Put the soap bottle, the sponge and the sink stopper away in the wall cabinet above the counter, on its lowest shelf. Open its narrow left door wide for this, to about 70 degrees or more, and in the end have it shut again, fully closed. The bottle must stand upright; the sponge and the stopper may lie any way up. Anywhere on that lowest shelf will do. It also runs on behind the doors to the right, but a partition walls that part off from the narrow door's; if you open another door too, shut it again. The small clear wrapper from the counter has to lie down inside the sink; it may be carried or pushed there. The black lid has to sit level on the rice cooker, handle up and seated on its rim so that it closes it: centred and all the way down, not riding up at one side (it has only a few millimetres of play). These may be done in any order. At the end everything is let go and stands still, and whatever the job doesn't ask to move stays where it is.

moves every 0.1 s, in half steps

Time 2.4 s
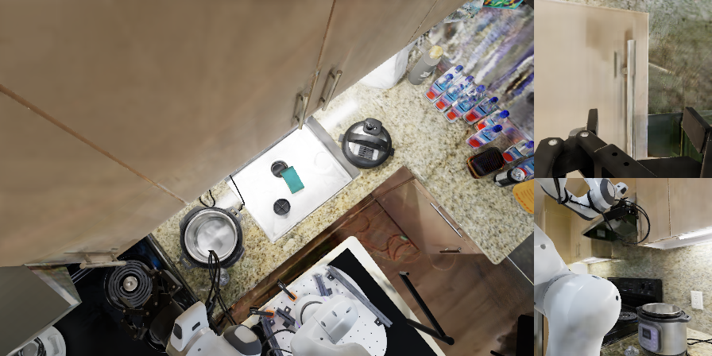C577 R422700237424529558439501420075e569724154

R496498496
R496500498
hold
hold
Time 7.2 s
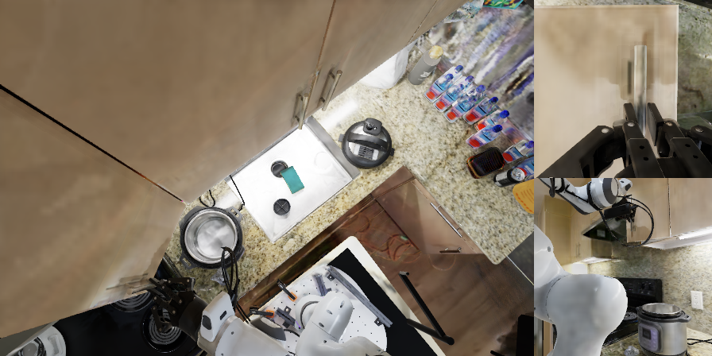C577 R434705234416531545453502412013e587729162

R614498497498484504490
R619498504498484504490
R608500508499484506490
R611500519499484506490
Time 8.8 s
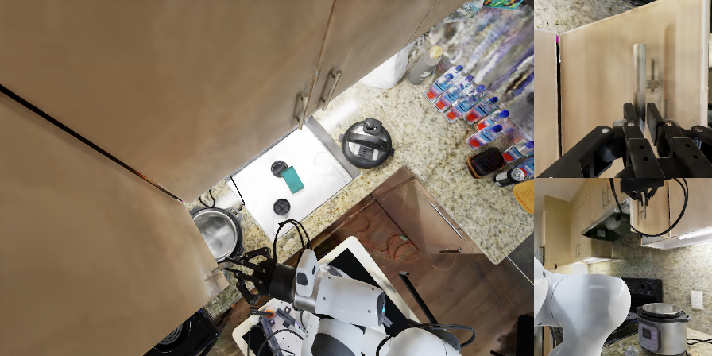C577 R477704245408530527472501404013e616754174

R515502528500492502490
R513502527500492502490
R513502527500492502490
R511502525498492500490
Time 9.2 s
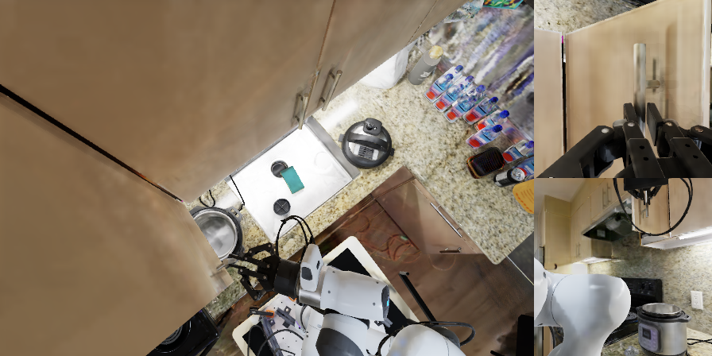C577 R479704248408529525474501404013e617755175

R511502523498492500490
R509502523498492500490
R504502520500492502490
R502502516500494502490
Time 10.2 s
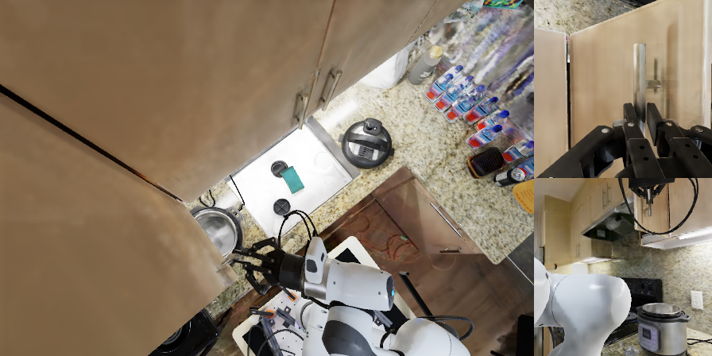C577 R481704250407529523477501403013e618756178

R493502507
R493502505
R490502503
R490502503
R490502503
R490502503
R490502503
R490502503
R490502503
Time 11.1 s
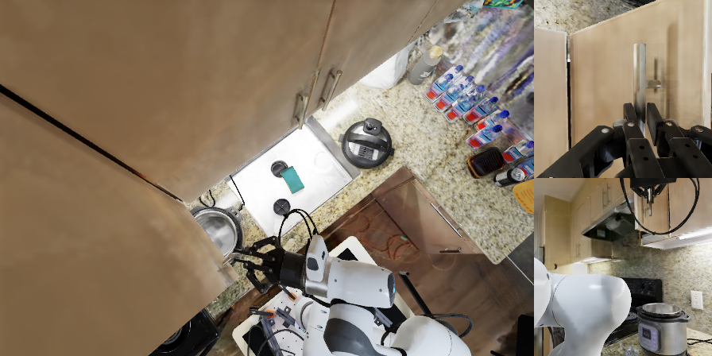C577 R482704250407529522477500403013e619756179

R490502503498500500525
R490502503498500500525
R490502503498500500524
R488508497500500498517
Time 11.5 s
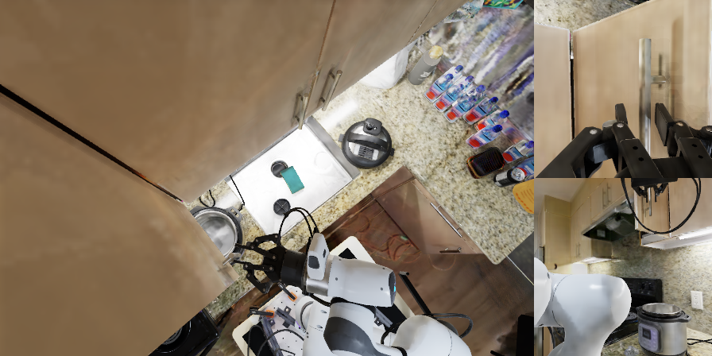C577 R482703252407528522477500403032e619756179

R489510493500498498509
R491510493
R497506492
R499504492
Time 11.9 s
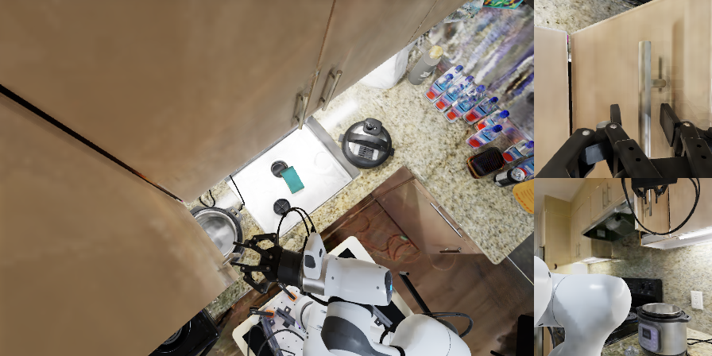C577 R480704252407529522477500403038e618755179

R501504494
R501504494
R501504494
R501504494
R502504496
R534498498500506500537
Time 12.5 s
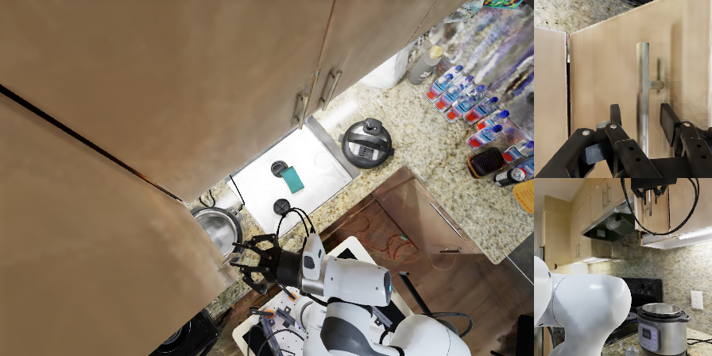C577 R480704251407529522477500403039e618755179

R564492499500512500537
R577492501498514500535
R575510518498528496527
R565526537495540494520
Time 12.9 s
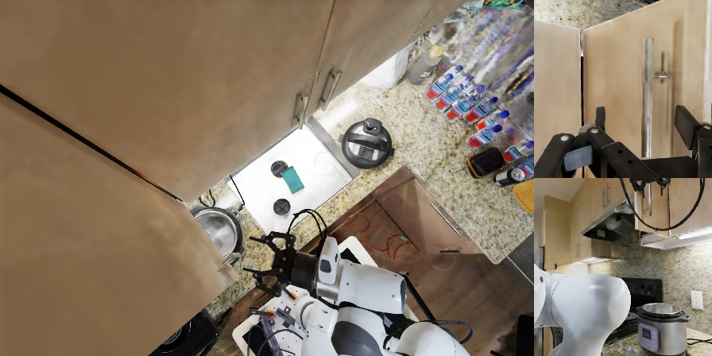C577 R488702252407527527472501404063e619759174

R552542552495550493512
R546550563493556493505
R542548568495558494500
R542546572496560496500
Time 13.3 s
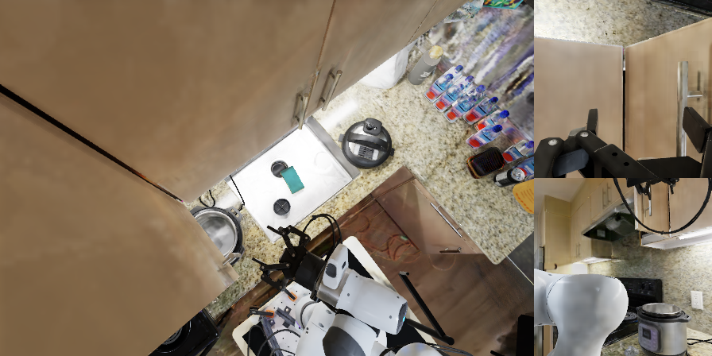C577 R496708260419530550448501415075e613759157

R543544574494560497500
R543544576494560497500
R543542578494560497500
R543540578494560499500
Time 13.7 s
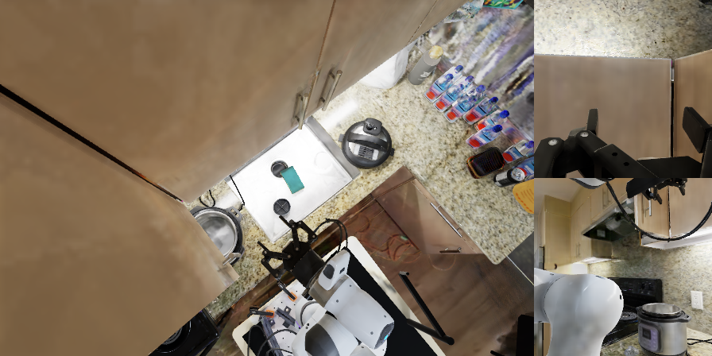C577 R502714269435531570427501432075e601757143

R543538578494560499500
R543538578494560499500
R545538579494560499500
R547536579496560498500
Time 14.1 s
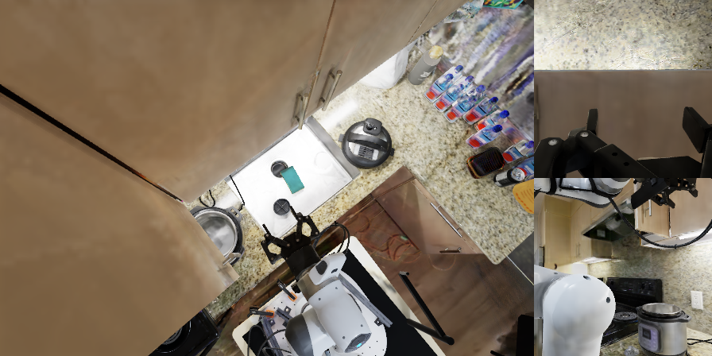C577 R507720278457533584411501454075e585752133

R535524560496544500500
R532522555496540500500
R530518549496536502500
R527516545496534502500
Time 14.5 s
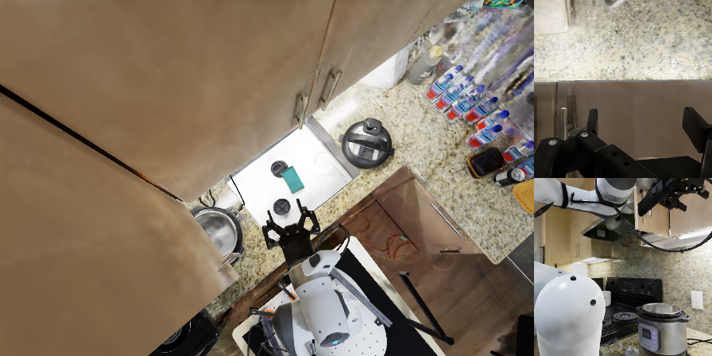C577 R511724285473534590404501470075e571748128

R522512536498526502500
R520510534498524502500
R520508530498522502500
R517506528498522502500
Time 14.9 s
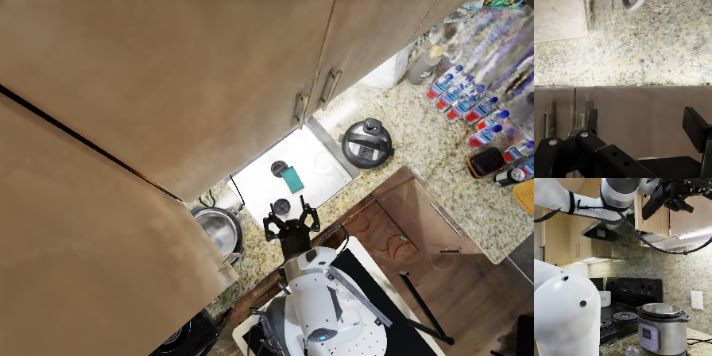C577 R514726289484535592402501482075e562745127

R517506526498520502500
R515504526500520502500
R515504526500520502500
R515504526498518502500
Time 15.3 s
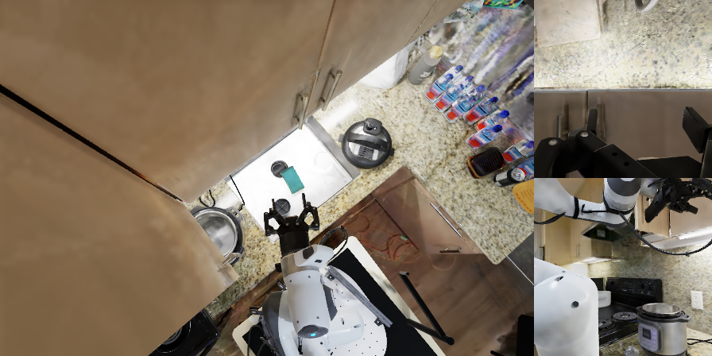C577 R516728291491535593401501490075e555744127

R513502523498516502500
R510496517500510502500
R506492513500508504500
R503490512500506504500
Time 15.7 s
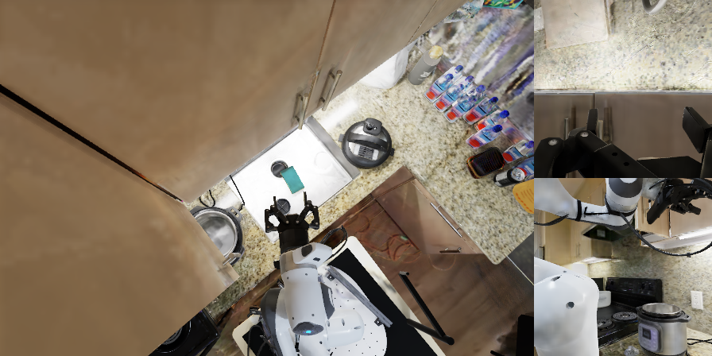C577 R517729293494536593400501493075e552743127

R503492510
R503492510
R503492510
R501492508
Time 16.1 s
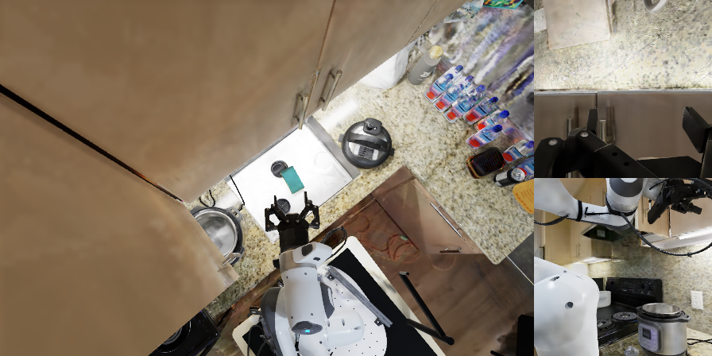C577 R517729293496535593400500495075e551743128

R501492506
R498496502
hold
hold
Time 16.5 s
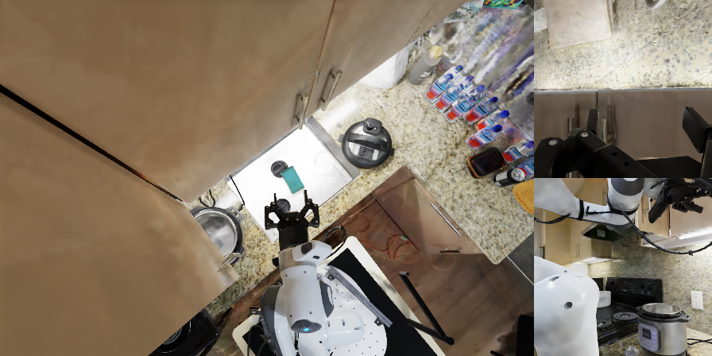C577 R517728294496535593400500496075e551742129

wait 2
R500504502e502498502
R499512512496498498500e501488510
R497526529490496497500e501472524
R496544549483494494500e499452544
R494562571479490492500e496432567
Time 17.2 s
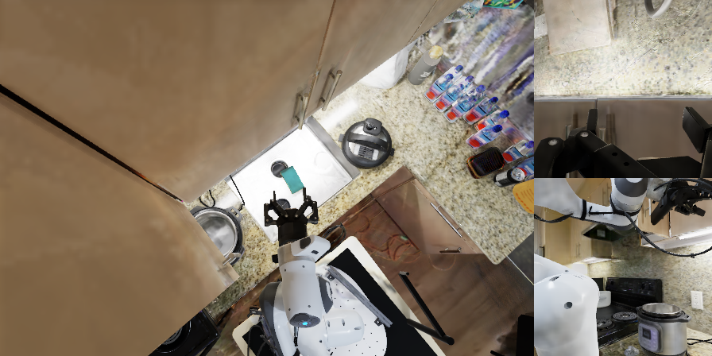C577 R516732297496539592400501495075e550739132

R494580591473486491500e494416589
R496598607469484490500e491404614
R496616621465482490500e490398636
R497636631463482490500e488398658
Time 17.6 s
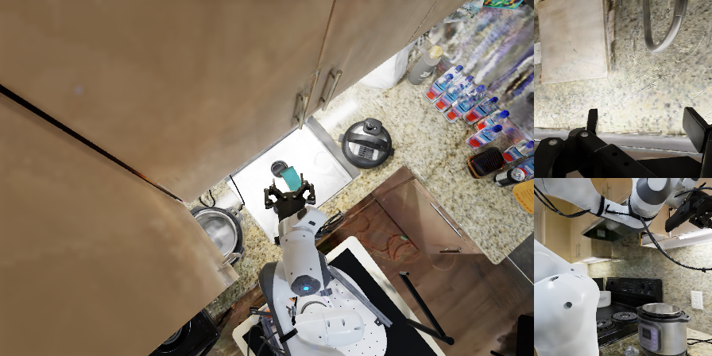C577 R516748310494554584401506489075e549727145

R498658637461480490500e485404681
R502680639459480491500e485416699
R505700634459478491500e482432713
R511720628459478491500e482450724
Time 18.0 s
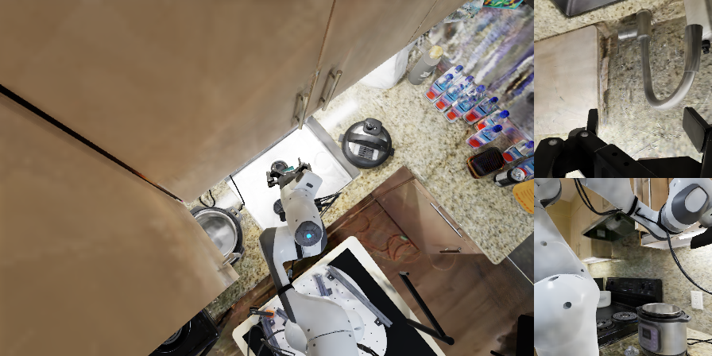C577 R517771326492569572402508481075e547716167

R515738615459480491500e480472730
R522752600459480491500e481494734
R526762584461480492500e480518730
R531768563461480492500e482540724
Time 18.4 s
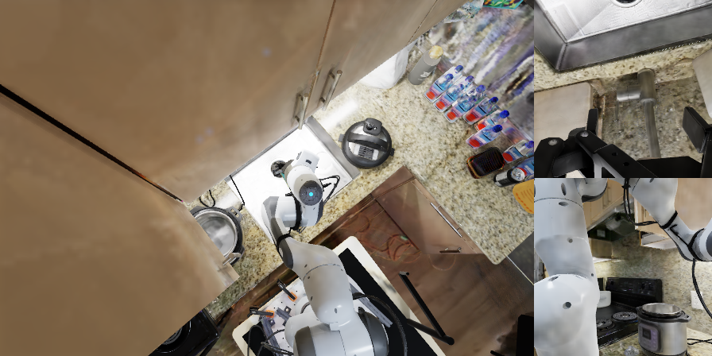C577 R523815339491586550405507470075e544714203

R533770542463482492500e482558711
R535766524465482492500e483574697
R537756506469482494500e484586679
R541740491471484493500e486594659
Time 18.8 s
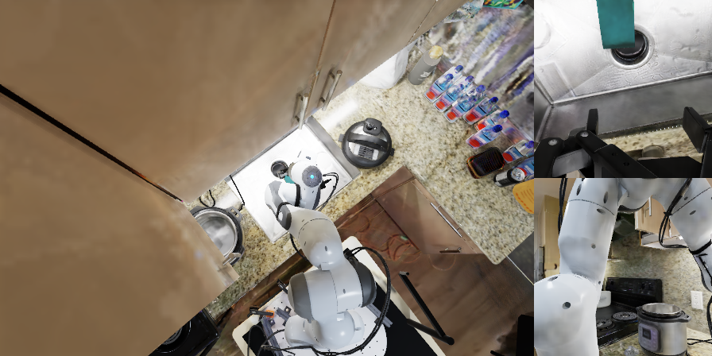C577 R529856340491595530408504462075e542723231

R544720479473484495500e488596636
R541696471477486495500e489594616
R537666470481488496500e491586594
R531634470485490496500e492574571
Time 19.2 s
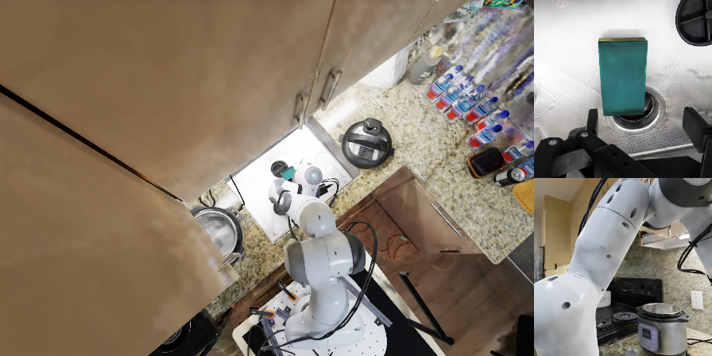C577 R535887333493599516410501456075e541737249

R526598477490490497500e494558551
R517560488496492498500e494536531
R510524499e495516513
R505500506
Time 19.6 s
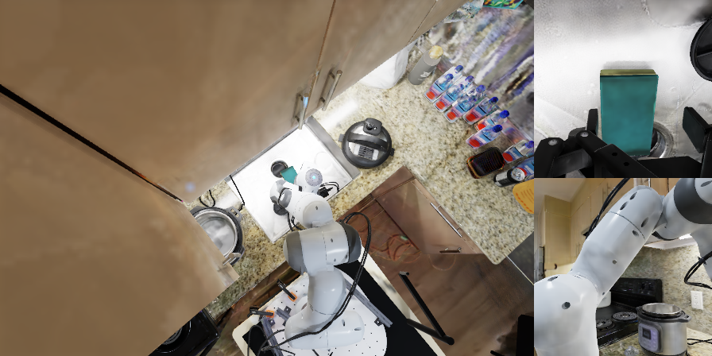C577 R538899330494599511411499454075e540744256

R501488508
R501486506
R502486504
R502488500
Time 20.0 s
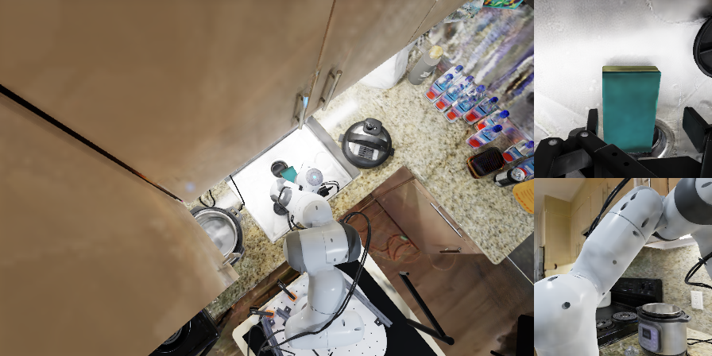C577 R538899331493599512412500453075e540744256

R502490498
R500490496
R498492496
R497494494
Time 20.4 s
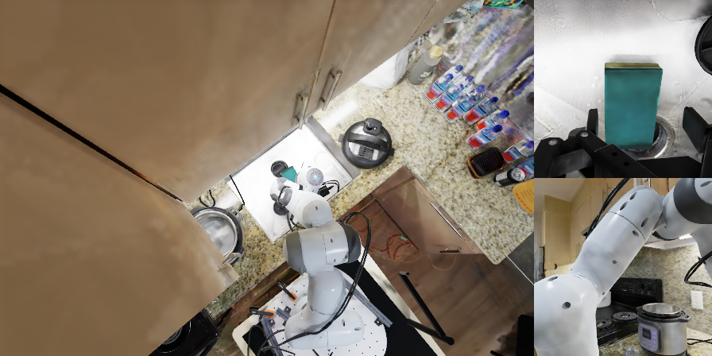C577 R538898331493599512412500453075e540744255

R499496492
R501498490
R501500492
R501500494
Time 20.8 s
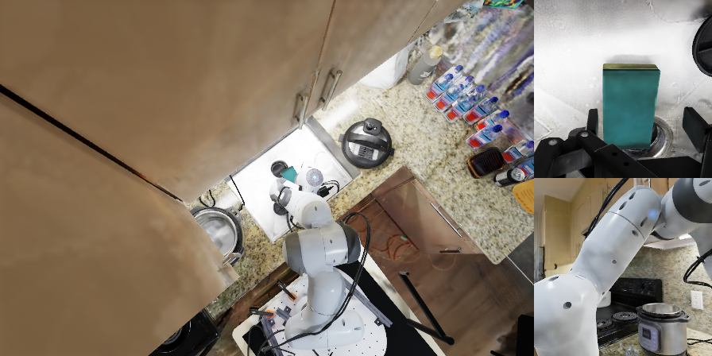C577 R538898331493599512412500453075e540744255

hold
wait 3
R498522504
R499542506
R499548508
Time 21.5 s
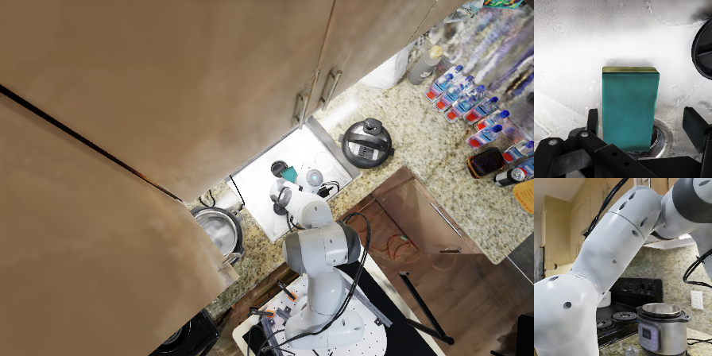C577 R538898330494599512412500453075e540744255

R497558510
R496558517
R494556521
R495550525
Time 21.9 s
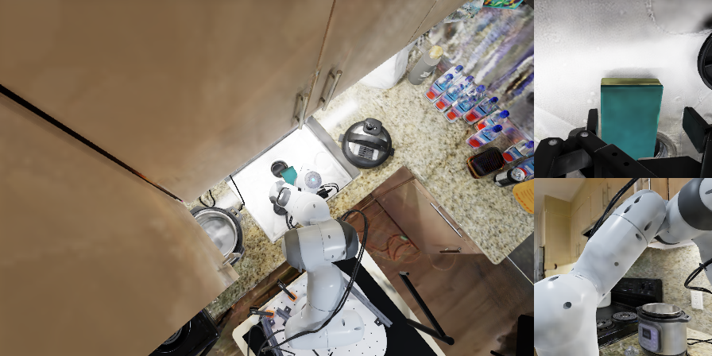C577 R538904329495599511412501453075e539747258

R495546525
R495538525
R495536525
R495536523
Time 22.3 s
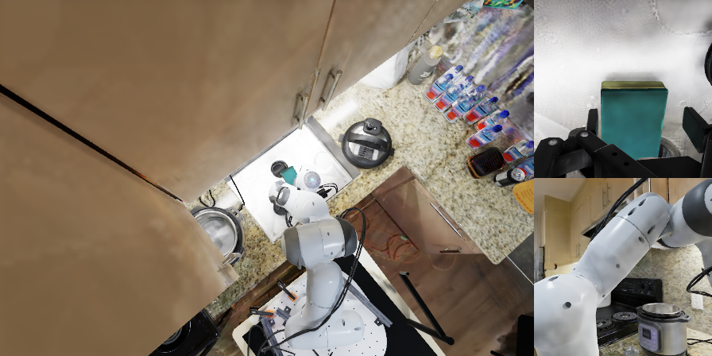C577 R538907329495599511412501453075e539750260

R495538523
R494534521
R496530521
R496524519
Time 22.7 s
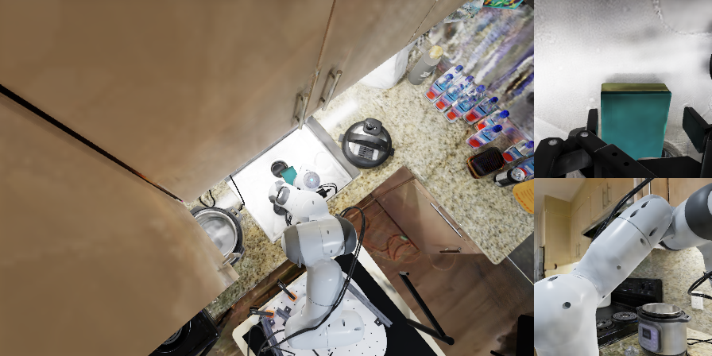C577 R538909330495599511412501453075e539752261

R496520519
R496518519
R496518519
R498518516
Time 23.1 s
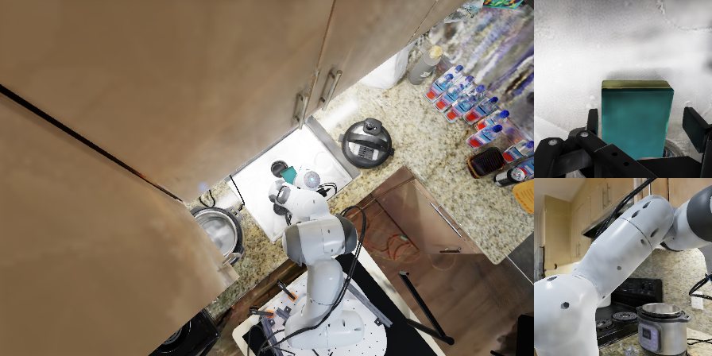C577 R538910331494599512412500453075e540753261

R499514510
R499510506
R498502502
R496498500
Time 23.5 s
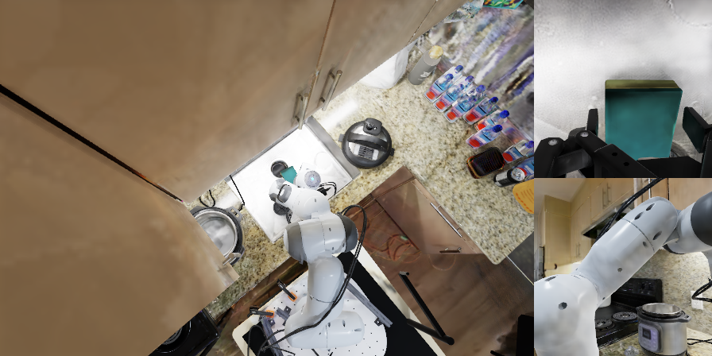C577 R538912332493599512412500453075e541755263

R498494498
R500494498
R500494496
R502496496
R502496496
R500496496
R502496496
R500496496
R500500498
R498504500
R498508500
R498514502
R496518502
R496524502
R496528504
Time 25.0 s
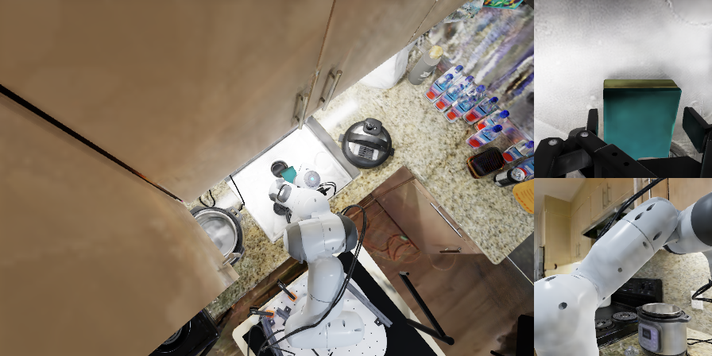C577 R537913332493599512412500453075e541756263

R497532506
R497530508
R495528511
R495524511
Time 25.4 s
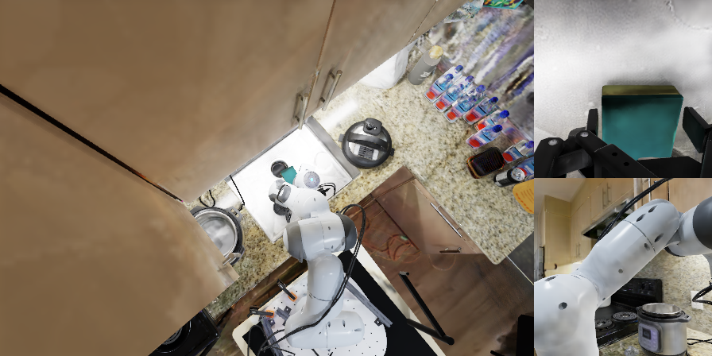C577 R537915332493599512412500453075e541757264

R495520511
R495516511
R497514510
R497514510
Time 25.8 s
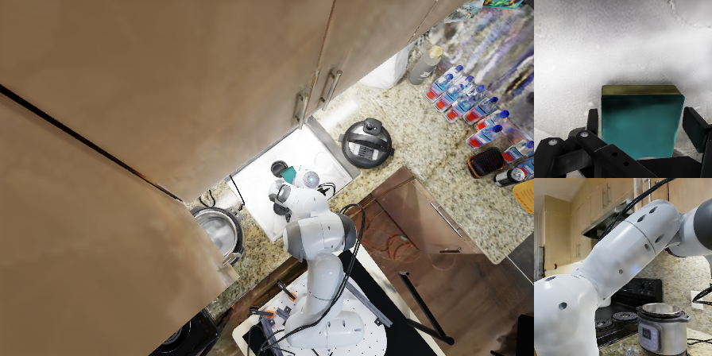C577 R537915332493599512412500453075e541758264

R497514508
R499512506
R498508502
hold
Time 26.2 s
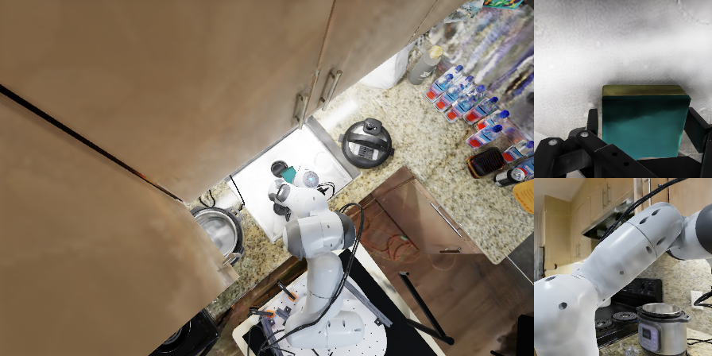C577 R537917333493599512412500453075e541760265

hold
R500496500
R500496500
R500496498
R500496498
R500496498
R500496498
R502496498
R502496498
R502496498500500500460
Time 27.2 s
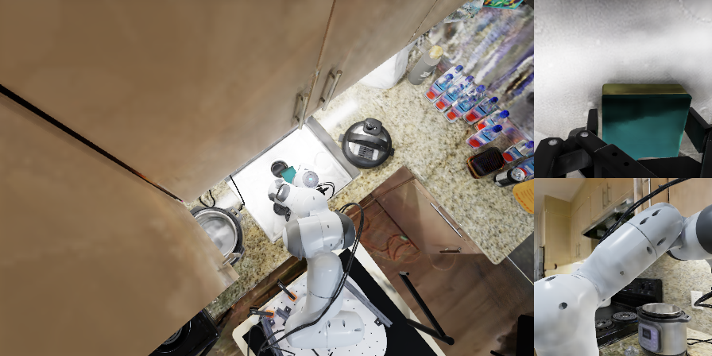C577 R537918333493599512412500453075e541760265

R502496498500500500460
R502496498500500500460
R502498496500500500460
R502498496498500500460
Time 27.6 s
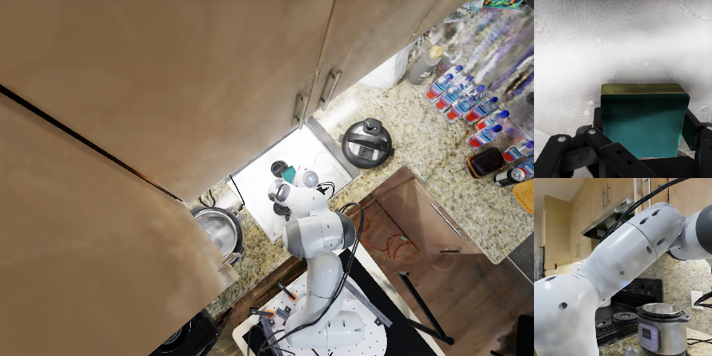C577 R537917334493599513412500453066e541760265

R502498496498500500460
R502498496
R502498496
R502498496
R502498496
R499450492
R499402488
R490366467496504498490
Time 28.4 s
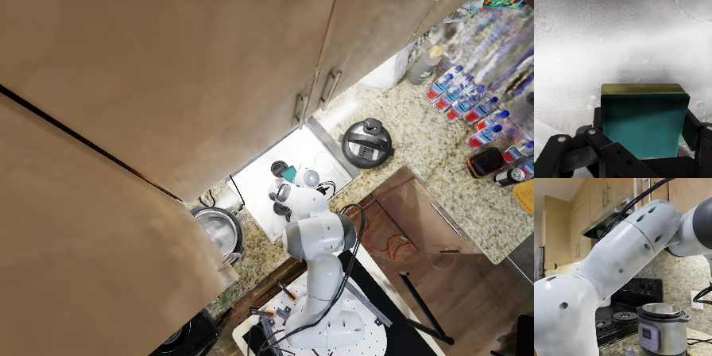C577 R537912333494599512412500452066e540755262

R482344446494508497490
R470346415489510495490
R466354393489512493490
R464364381487510493490
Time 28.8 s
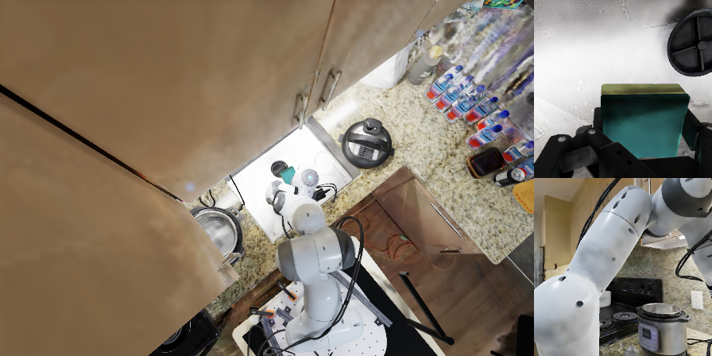C577 R533890325495600508410499456066e535737248

R468372377487510493490
R468374379489508493490
R470374383491508495490
R467372385495506494490
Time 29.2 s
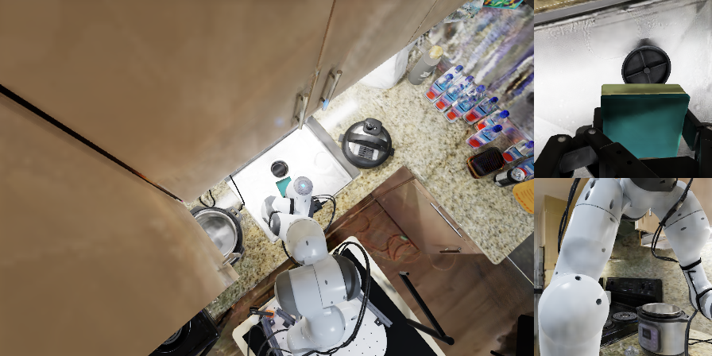C577 R528873308498600502409499460066e535723228

R465372385496506496490
R461372386
R459372388
R459374392504502500490
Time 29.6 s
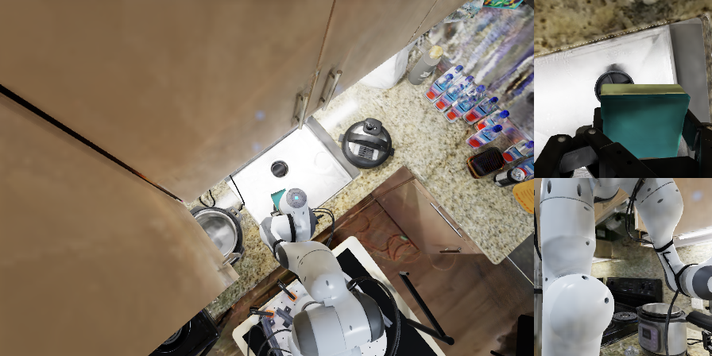C577 R521856291499600499408499461066e545714206

R460374394506500499490
R456376396510498501490
R454376399512496501490
R454378399514494500490
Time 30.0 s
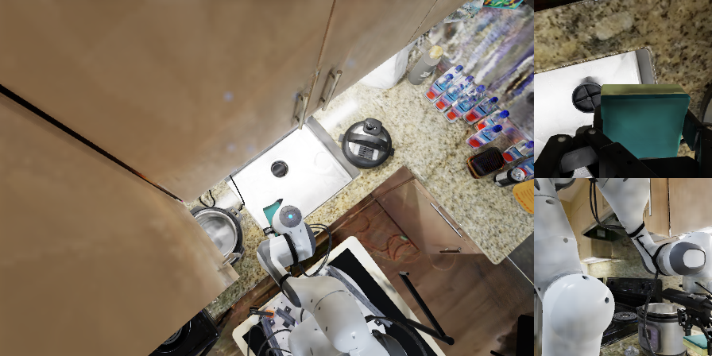C577 R513839274497600499409497459066e558714182

R454380401516494500490
R455382403518492500490
R453382403518492502490
R446384402521492506490
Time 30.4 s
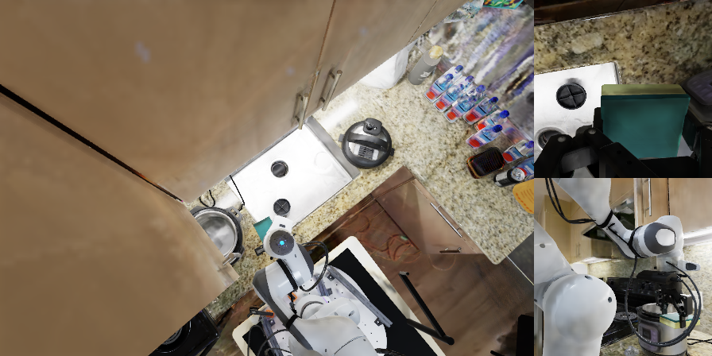C577 R506823258497600504412499453066e571723160

R440386400521490508490
R436388399521488510490
R436390399521488512490
R434392401521488512490
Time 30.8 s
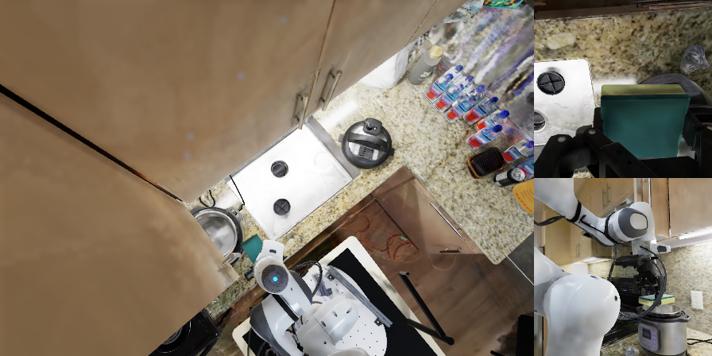C577 R497808242492599512416499445066e585736147

R432392401521486512490
R430388401519486512490
R426384400520486514490
R424382398518484514490
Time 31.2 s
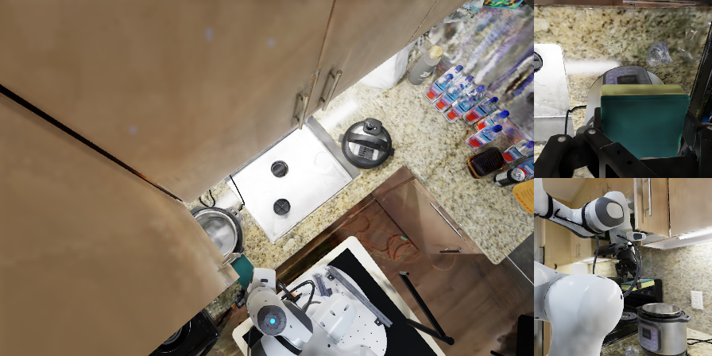C577 R487795227483597520422499437066e595748143

R424382398518484512490
R424382396518484512490
R421382394516484512490
R419384393516484512490
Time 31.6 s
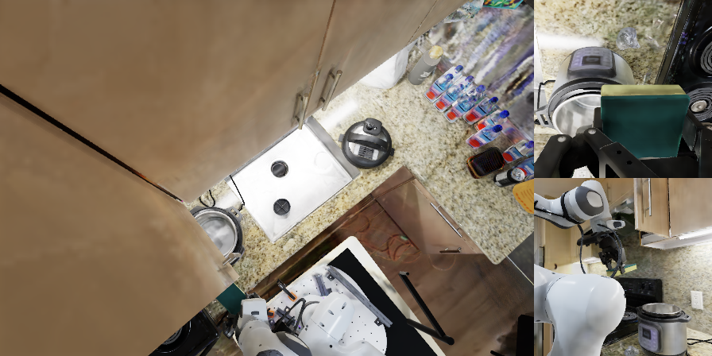C577 R477780211473593526429499430066e600753144

R419384391514484513490
R438414421509490507490
R456444453504496504490
R471470479
